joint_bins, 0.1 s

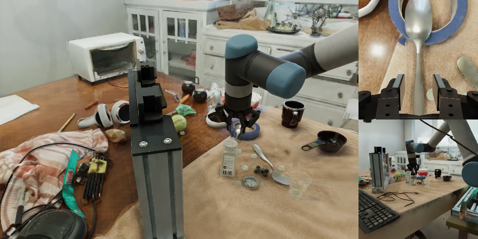R joints -186 -59 94 -133 -103 62, 671 12 76, 9 -24 -97, -93 -37 0, 30. Camera 316 595 498, 63 -59 -51, -69 -72 -2

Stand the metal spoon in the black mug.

128 128 128 128 128 128 88
